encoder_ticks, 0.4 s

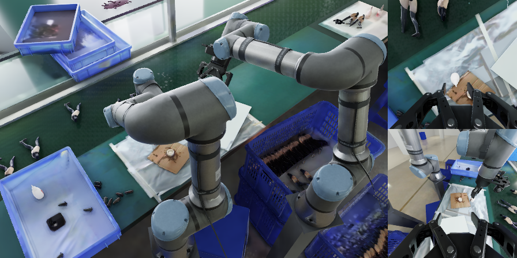R joints -64 -111 -83 -91 133 -112, 495 23 267, -47 53 -71, 74 67 0, 80. L joints -75 -97 -120 -52 90 19, 483 275 91, 0 0 -100, -6 -100 0, 60. Camera -396 299 1096, 64 -16 -76, -24 -97 0
1324,783,1106,1011,3560,777,80,1200,942,677,1451,3073,2260,60

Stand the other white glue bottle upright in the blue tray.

1324,783,1106,1011,3560,777,80,1200,905,653,1512,3073,2259,60
